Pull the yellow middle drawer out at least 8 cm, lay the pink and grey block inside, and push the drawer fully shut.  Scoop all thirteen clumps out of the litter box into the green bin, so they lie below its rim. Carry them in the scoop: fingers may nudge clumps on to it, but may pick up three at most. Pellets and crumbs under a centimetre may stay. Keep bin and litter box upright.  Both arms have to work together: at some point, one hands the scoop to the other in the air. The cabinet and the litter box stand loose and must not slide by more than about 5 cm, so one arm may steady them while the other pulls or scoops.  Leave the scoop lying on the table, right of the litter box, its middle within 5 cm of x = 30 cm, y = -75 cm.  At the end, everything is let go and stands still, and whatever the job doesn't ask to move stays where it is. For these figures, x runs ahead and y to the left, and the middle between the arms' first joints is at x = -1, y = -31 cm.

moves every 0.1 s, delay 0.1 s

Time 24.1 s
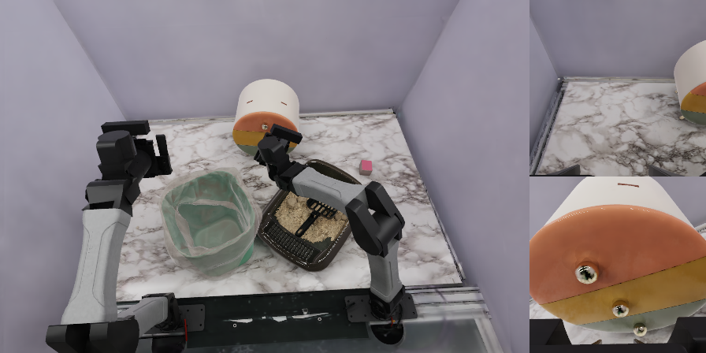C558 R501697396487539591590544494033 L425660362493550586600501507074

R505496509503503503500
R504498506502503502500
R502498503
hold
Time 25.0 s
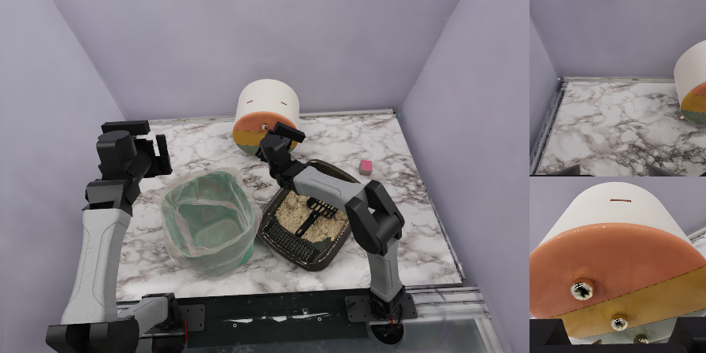C558 R502696399489535593588547493033 L425660362493550586600501507074

R500507521
R500502524
R498494521
R494490516502497501500
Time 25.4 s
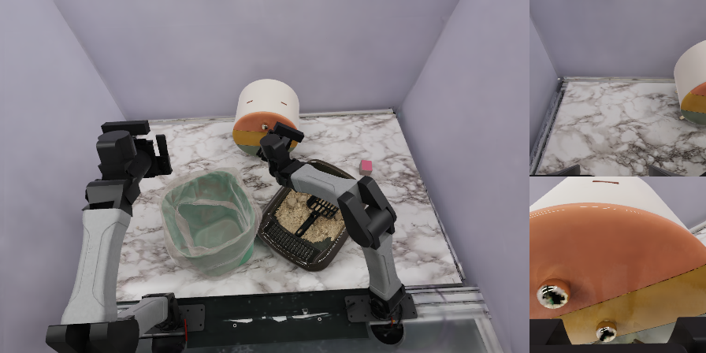C558 R503702403491538592588546490033 L425660362493550586600501507074

R496488512502497501500
R497489508502497500500
R498491505
R497491504
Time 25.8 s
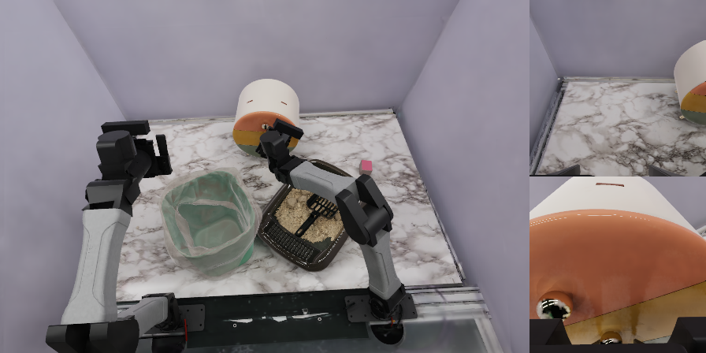C558 R502701406490537593588547491033 L425660362493550587600501507074

R497491504501498500476
R497491504501498500476
R500494503501499499487
R502496502501499499493
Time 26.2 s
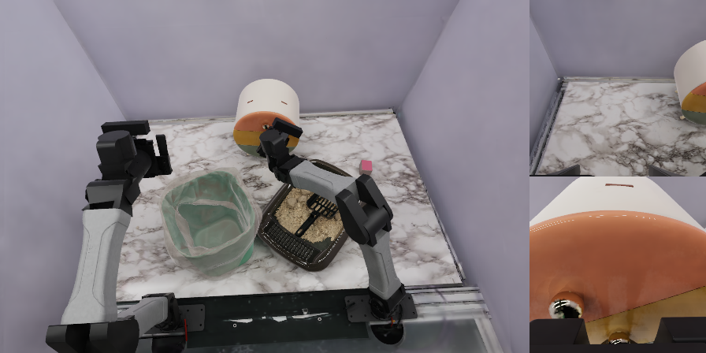C558 R501700406489536592588548492017 L425660362493550587600501507074

R502496502501499499493
R501496502501500499493
R500496494
R499496485
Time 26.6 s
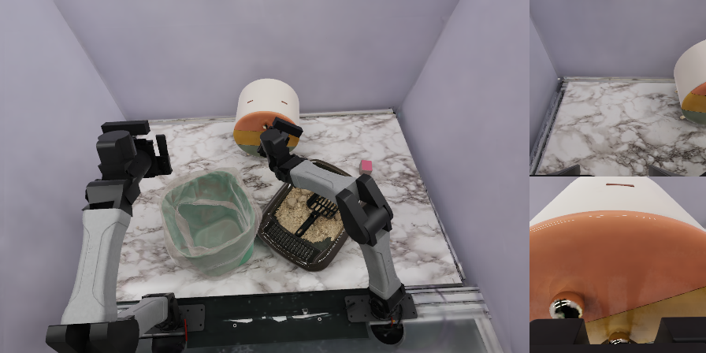C558 R501700407488536592588547493017 L425660362493550587600501507074

R498497477
R499497469
R499497461
R498497458
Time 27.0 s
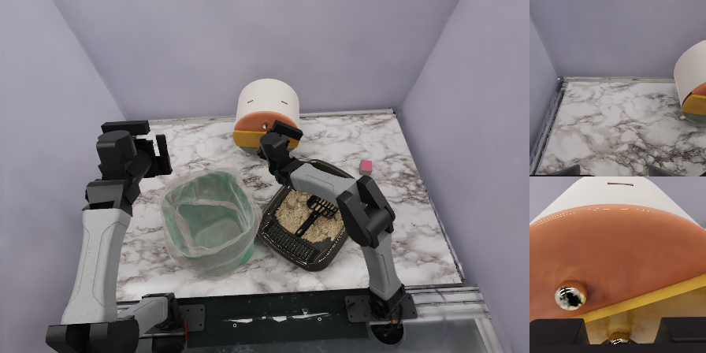C558 R501700403488535593588547493017 L425660362493550587600501507074

R498497457
R498497458
R499497467
R499497470
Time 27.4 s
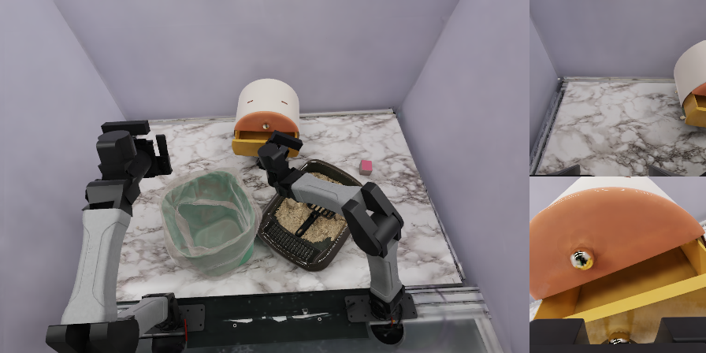C558 R501700393489535593589546493017 L425660362493550587600501507074

R499497471
R499497470
R499497474
R499497477
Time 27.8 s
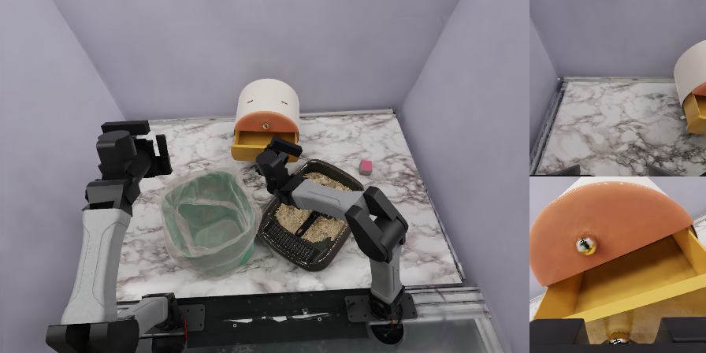C558 R500700388489535593589546493017 L425660362493550587600501507074

R500497478
R500497477
R500497477
R500497478
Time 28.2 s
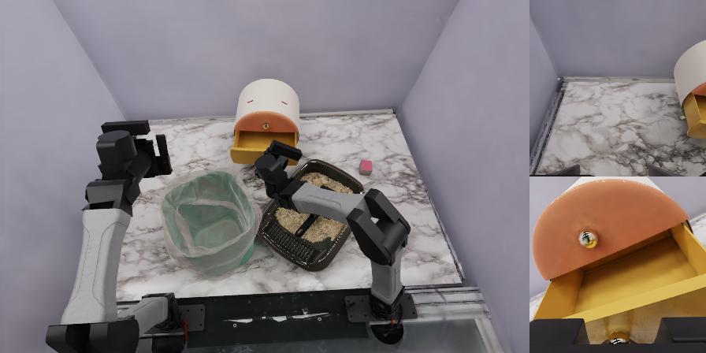C558 R500700385489535593589546493017 L425660362493550587600501507074

R500497478
R500497480
R500497483
R501497485
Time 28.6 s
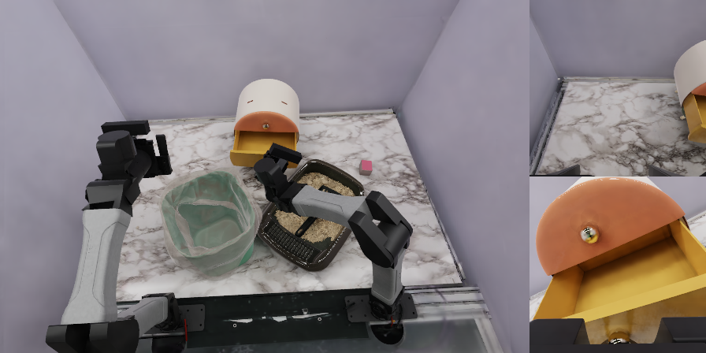C558 R500700383490535593589546493017 L425660362493550587600501507074

R501497486
R501497486
R501497486
R501497489
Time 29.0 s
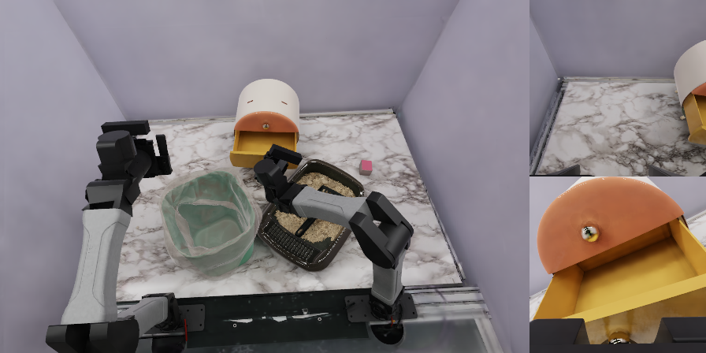C558 R500700381489535593589546493017 L425660362493550587600501507074

R501497494
R501497498
R501497500
R501497501
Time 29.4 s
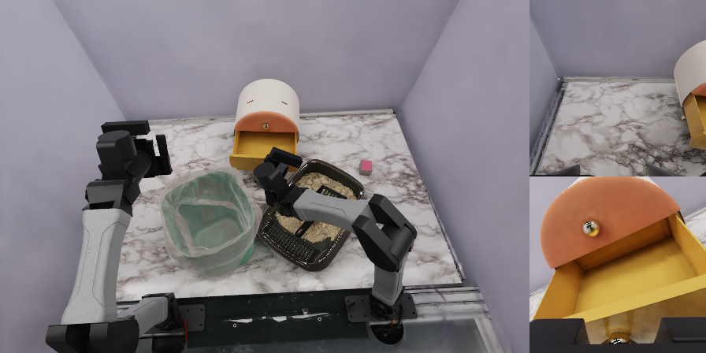C558 R500700379489536593589546493017 L425660362493550587600501507074

R501497501
R501497501
R501497502
R501497502
R501497502
R501497501
R500497501
R500497501500500501518
R500497501500500501518
R499497501500500501514
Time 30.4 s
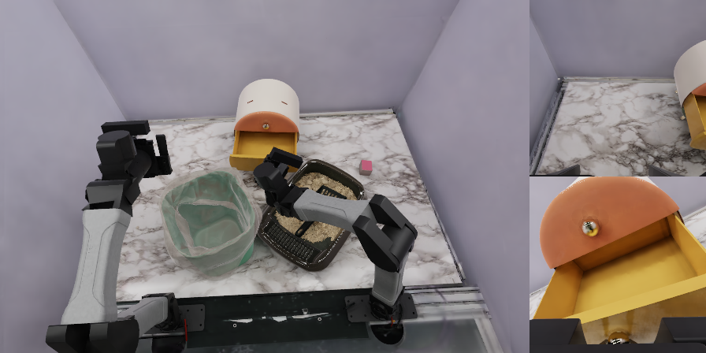C558 R500699378489536593588546493029 L425660362493550587600501507074

R498502500
R497508500
R497509500
R497509500
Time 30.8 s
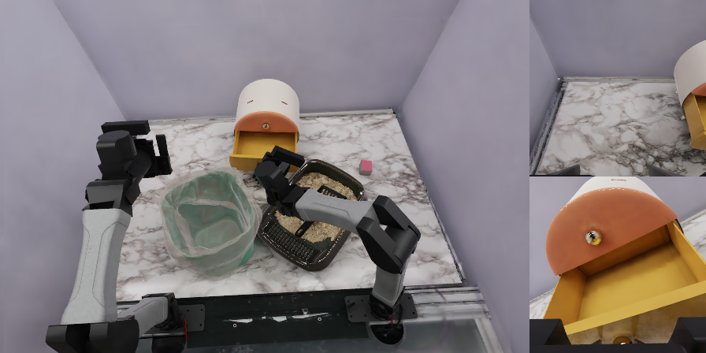C558 R500697378489534593587548492034 L425660362493550587600501507074

R497508500
R498505491
R499501482
R501490477
R503479472
R510462474
R515452479
